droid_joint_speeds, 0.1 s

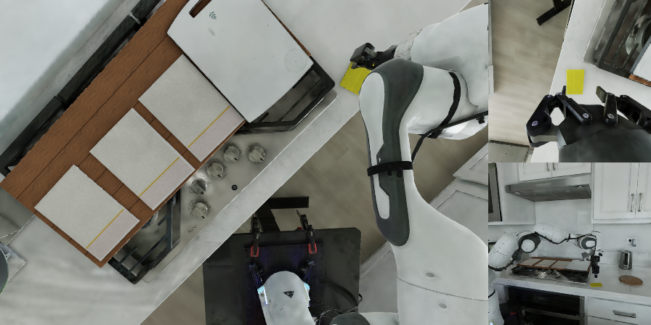R joints -21 37 10 -71 -5 108 17, 714 -177 82, 0 2 -100, 49 87 2, 72. Camera 620 157 759, -16 -4 -99, -5 -100 4

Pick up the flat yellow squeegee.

[-0.01, 0.01, 0.02, 0.02, -0.05, -0.01, 0.02, 0.17]
